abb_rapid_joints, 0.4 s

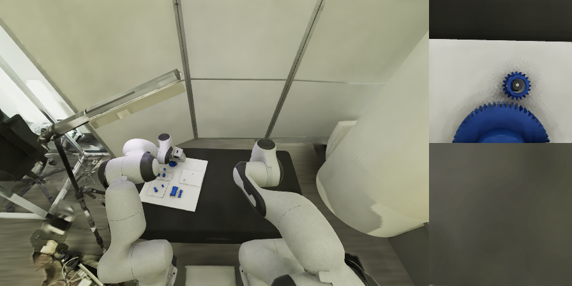R joints 1 -38 1 -159 1 121 45, 332 -240 307, 1 0 -100, 2 -100 0, 78. L joints 10 40 -9 -108 13 151 47, 642 251 47, 7 0 -100, -19 -98 -2, 33. Camera -121 -32 1116, 66 -2 -75, -3 -100 0
T_ROB_R: MoveAbsJ [1.0,-38.3,1.0,-158.7,0.6,121.1,45.3], vmax, fine, tool0;
T_ROB_R: g_MoveTo 77.9;
T_ROB_L: MoveAbsJ [9.7,40.1,-9.5,-108.1,12.8,151.3,47.3], vmax, fine, tool0;
T_ROB_L: g_MoveTo 32.6;

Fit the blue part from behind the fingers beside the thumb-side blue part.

T_ROB_R: g_MoveTo 78.0;
T_ROB_L: MoveAbsJ [9.6,40.3,-9.4,-107.8,12.4,151.3,47.6], vmax, fine, tool0;
T_ROB_L: g_MoveTo 13.1;
